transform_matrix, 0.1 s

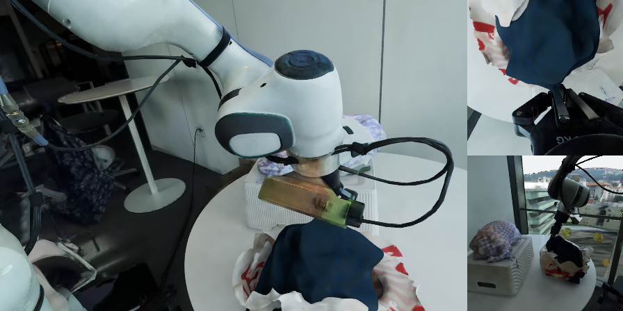R 540 -51 204, 29 23 -93, -41 91 10, 12. Camera 192 -399 571, 40 82 -40, 85 -50 -17
matrix: -0.866 -0.405 0.293 0.540 -0.347 0.909 0.232 -0.051 -0.361 0.099 -0.927 0.204; gripper: 0.012

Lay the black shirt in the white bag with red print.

matrix: -0.862 -0.412 0.294 0.541 -0.356 0.906 0.228 -0.051 -0.360 0.092 -0.928 0.180; gripper: 0.000
